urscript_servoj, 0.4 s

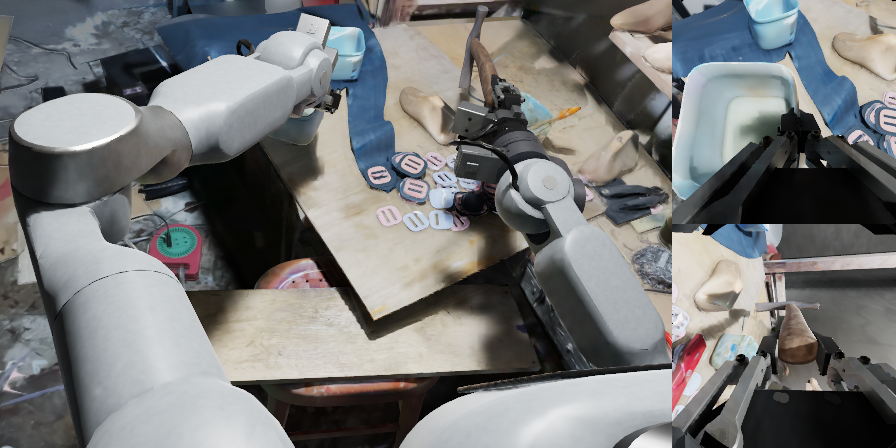R joints -46 77 10 94 -81 -28 -29, 695 -199 215, 96 -14 -22, 22 -4 97, 36. L joints -16 -68 67 -58 -95 31 -14, 760 75 118, 59 -26 -77, -40 -92 0, 3. Camera -10 194 838, 57 -13 -81, -10 -99 9
servoj([-0.8003, 1.3521, 0.1661, 1.6341, -1.4157, -0.4929, -0.5043]) # right
rq_move(162) # right
servoj([-0.2765, -1.1852, 1.1750, -1.0128, -1.6582, 0.5404, -0.2487]) # left
rq_move(248) # left

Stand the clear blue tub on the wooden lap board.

servoj([-0.8025, 1.3551, 0.1710, 1.6341, -1.4199, -0.4894, -0.5054]) # right
rq_move(255) # right
servoj([-0.3296, -1.1742, 1.2502, -1.0480, -1.7311, 0.5086, -0.2628]) # left
rq_move(255) # left
